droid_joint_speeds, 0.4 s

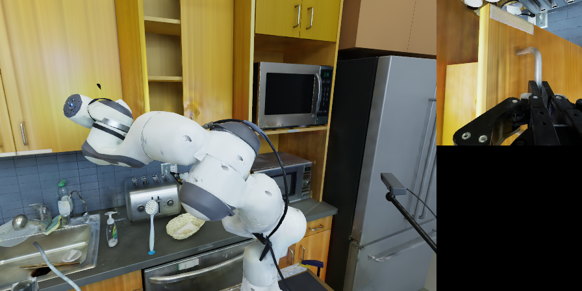R joints -40 -49 69 -110 -17 118 73, 474 306 715, 73 -54 -41, 59 80 0, 9. Camera -545 410 899, 88 -42 -23, -43 -90 0

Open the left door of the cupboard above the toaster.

[0.00, 0.00, 0.00, 0.01, 0.03, 0.00, 0.00, 1.00]
